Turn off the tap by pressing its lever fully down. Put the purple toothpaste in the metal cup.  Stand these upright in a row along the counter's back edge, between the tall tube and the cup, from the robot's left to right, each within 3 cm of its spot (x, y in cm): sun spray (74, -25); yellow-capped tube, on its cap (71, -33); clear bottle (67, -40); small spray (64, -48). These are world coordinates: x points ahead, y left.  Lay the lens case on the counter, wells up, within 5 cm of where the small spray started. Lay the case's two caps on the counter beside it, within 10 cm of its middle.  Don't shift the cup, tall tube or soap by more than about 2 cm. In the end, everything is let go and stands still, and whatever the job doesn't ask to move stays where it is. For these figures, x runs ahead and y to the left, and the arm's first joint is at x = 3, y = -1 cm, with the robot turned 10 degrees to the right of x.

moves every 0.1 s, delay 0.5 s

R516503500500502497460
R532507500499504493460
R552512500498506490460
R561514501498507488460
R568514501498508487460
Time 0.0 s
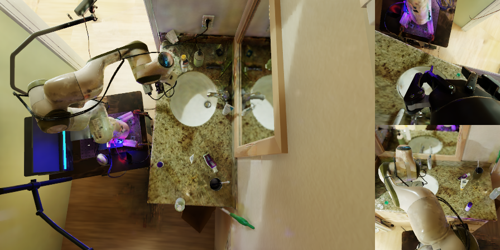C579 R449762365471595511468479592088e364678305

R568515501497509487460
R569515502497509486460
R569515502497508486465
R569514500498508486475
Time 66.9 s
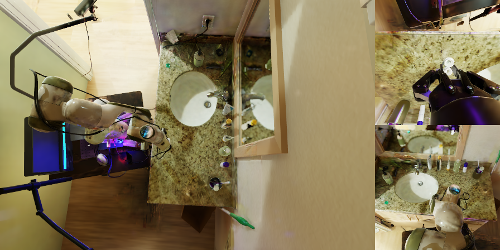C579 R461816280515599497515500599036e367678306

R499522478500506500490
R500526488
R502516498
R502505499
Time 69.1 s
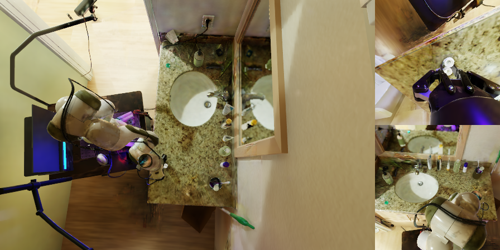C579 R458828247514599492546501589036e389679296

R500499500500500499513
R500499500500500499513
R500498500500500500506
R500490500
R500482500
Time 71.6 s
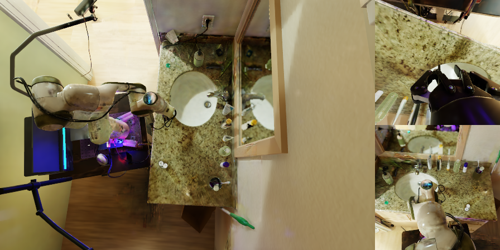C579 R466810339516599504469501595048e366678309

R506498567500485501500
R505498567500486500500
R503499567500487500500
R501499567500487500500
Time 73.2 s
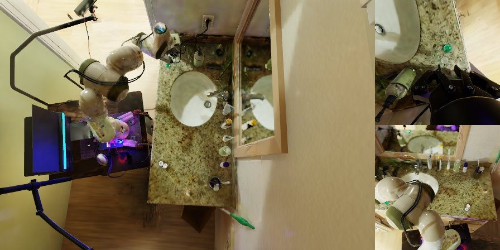C579 R468808438508599514413500550048e408691337

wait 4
R501516503
R502531505
R504541507
R506537507
R505522505
R503515504
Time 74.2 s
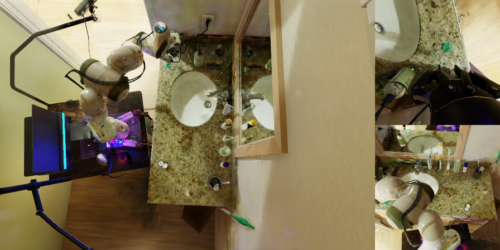C579 R468809438508599514413500550048e410693339

R502510503
R502511502
R502508502
R502503501
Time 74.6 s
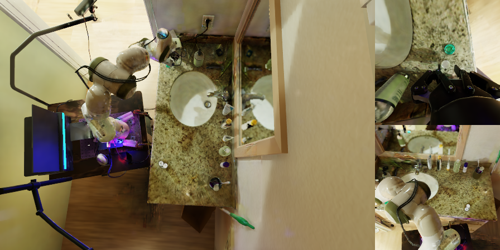C579 R469824440507599514413499550048e415698343

hold
hold
hold
hold
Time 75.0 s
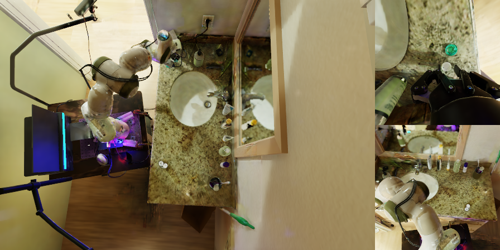C579 R469828441507599514413499550048e417700345

hold
hold
hold
R500500500500500500460
R500499500500500500460
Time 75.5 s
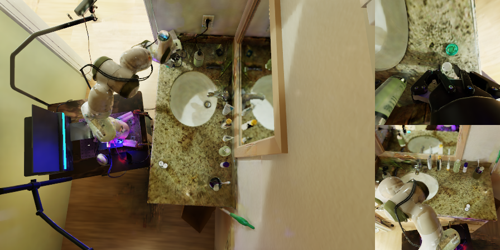C579 R470828441508599514413500550048e417701345

R500499500500500500460
R500499500500500500466
R500499500500500500469
R500499500500500500469
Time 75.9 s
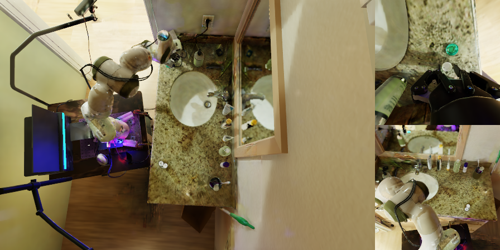C579 R470828441508599514413500550045e417701345

R498485497500500500469
R497470493
R497468469500505501490
R498478448500509501490
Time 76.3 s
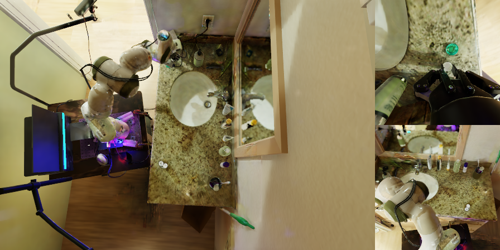C579 R470828441508599514413500550031e417700345

R499494433500511500490
R498499434501512500490
R498500434501513500490
R501500433501513499490
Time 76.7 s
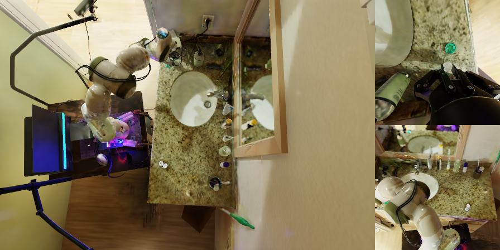C579 R469818437508599513415500553031e412695340

R500500432501512499490
R499500433501512500490
R500500433501512500490
R501499433500512499490
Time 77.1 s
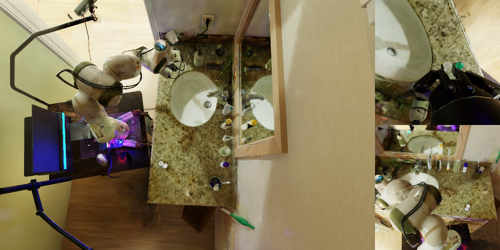C579 R470816408510599511426500568031e401685328

R500500433500512499490
R500500432501513499490
R501499433501513500490
R501499433500512500490
